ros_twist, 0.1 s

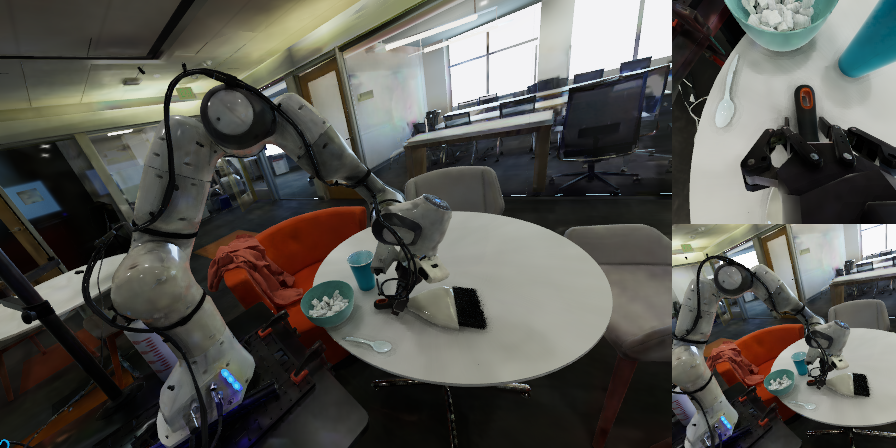R 460 -170 17, -22 36 -91, 86 51 0, 56. Camera 48 -582 550, 52 77 -37, 74 -62 -25

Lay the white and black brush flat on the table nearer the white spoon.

twist: {linear: {x: 0.001, y: -0.002, z: 0.003}, angular: {x: 0.00, y: 0.00, z: 0.00}}
gripper: {position: 0.057}
